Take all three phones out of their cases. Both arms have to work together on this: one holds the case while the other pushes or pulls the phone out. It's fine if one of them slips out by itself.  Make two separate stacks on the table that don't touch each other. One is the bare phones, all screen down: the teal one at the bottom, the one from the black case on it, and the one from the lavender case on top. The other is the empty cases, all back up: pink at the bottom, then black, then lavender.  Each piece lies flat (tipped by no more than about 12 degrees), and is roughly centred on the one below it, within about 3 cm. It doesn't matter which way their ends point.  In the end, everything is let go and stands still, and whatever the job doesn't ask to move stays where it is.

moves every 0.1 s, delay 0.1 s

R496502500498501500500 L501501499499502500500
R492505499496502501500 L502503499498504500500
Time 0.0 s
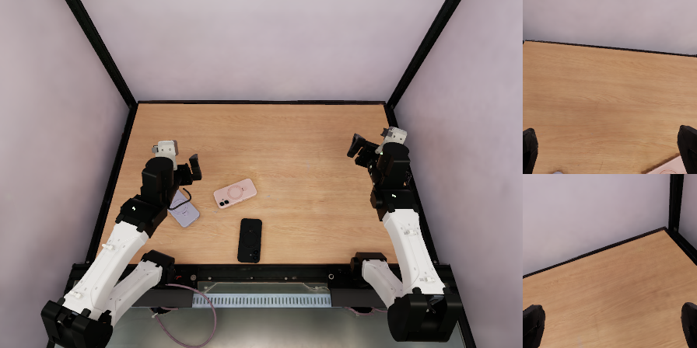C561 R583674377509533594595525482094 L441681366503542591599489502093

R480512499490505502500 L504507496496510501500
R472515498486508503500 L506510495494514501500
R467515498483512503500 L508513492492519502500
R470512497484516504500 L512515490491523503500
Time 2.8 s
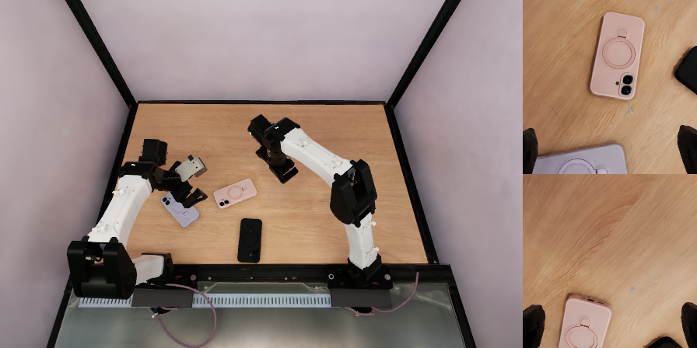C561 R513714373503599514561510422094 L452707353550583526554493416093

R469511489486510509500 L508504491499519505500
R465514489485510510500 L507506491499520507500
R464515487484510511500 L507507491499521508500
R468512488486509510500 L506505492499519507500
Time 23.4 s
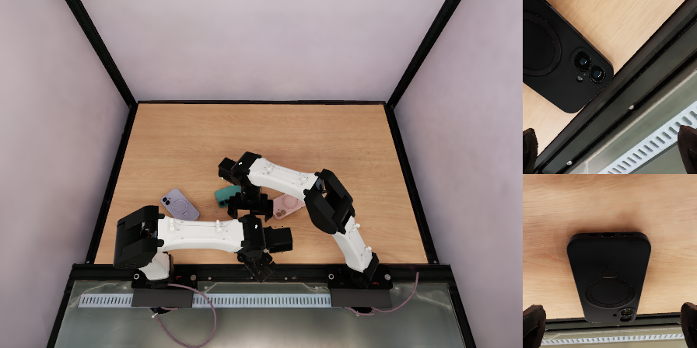C561 R493727334499596471600499494093 L495725299498600500567501426093

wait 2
R500505500 L504503499
R500510500 L508505498
R500518499 L516511496
R501524499500501500500 L522515495
R503527498 L523518496
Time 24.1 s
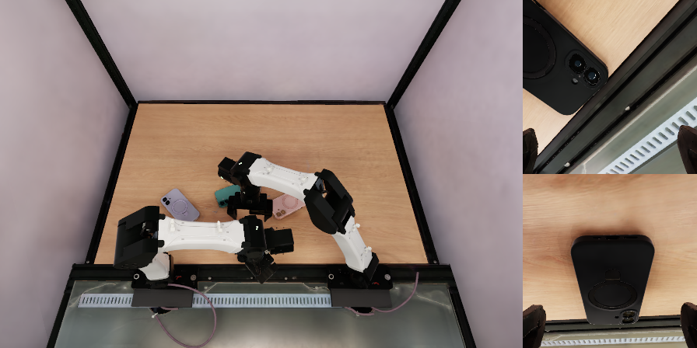C561 R493728334498596472600500495093 L497726298499600501566501425093

R502528498 L519517497
R501525499 L514513498
R501522499 L512511498
R501520498 L508509499
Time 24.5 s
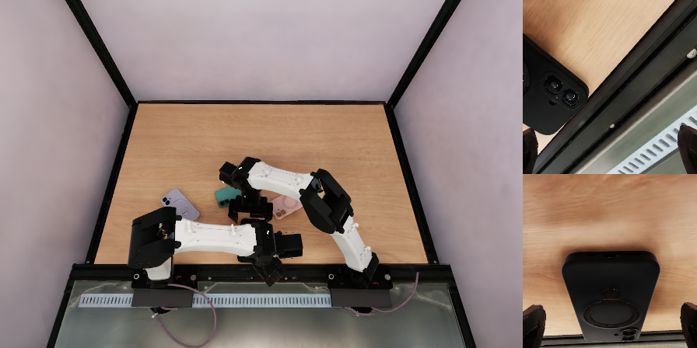C561 R493734334499596472600500495093 L502729297499600501565501424093

R501518498 L505508500
R502517498 L502507500
R502517498 L501506500
R501516498 L501506500
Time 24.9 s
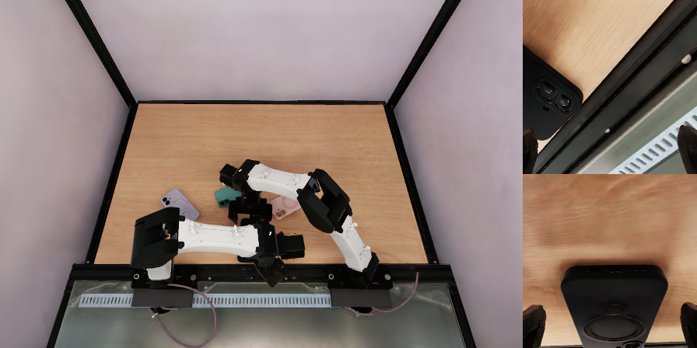C561 R493737334498596472600500495093 L504730297500600501565501424093

R501514498 L501506500
R502511498 L501506500
R502508497 L500504500
R502507497
